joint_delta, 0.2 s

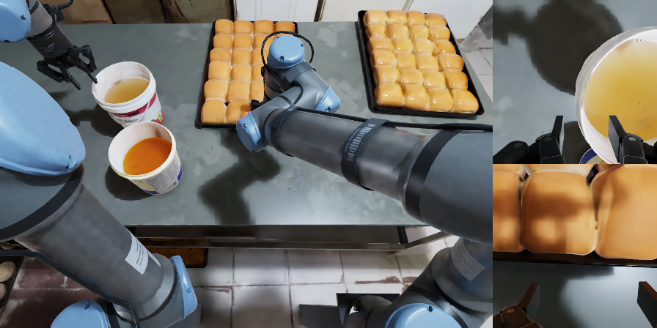R joints -53 -110 -106 -45 84 35, 577 -72 85, 18 1 -98, 1 -100 -1, 88. L joints -61 -108 -84 -78 86 4, 610 471 223, 3 -6 -100, 41 -91 7, 43. Camera 63 -1 753, 47 2 -88, 1 -100 -2

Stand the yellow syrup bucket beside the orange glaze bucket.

R561475630412504498499 L500500500500500500501
